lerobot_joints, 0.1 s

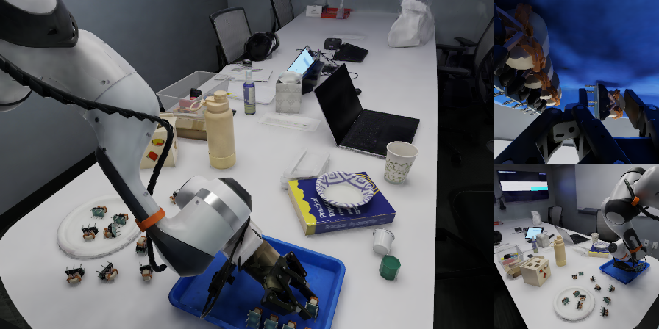R joints 27 67 -47 -124 -56 168 148, 417 -330 24, -9 -79 -61, 100 -5 -7, 41. Camera 20 -385 641, 76 34 -56, 38 -92 -4
{"j1.pos": 27.4, "j2.pos": 66.6, "j3.pos": -47.0, "j4.pos": -123.7, "j5.pos": -56.0, "j6.pos": 167.8, "j7.pos": 147.5, "grip.pos": 47}

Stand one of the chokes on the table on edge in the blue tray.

{"j1.pos": 27.4, "j2.pos": 66.7, "j3.pos": -47.0, "j4.pos": -123.6, "j5.pos": -56.0, "j6.pos": 167.8, "j7.pos": 147.5, "grip.pos": 0}
